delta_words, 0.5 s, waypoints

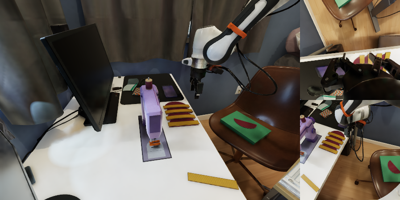R 248 399 652, 0 100 -1, -1 -1 -100, 89. Camera 460, -1 55 83, 100 2 0

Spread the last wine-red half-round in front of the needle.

R right 196 down 81 away 14 cw 12
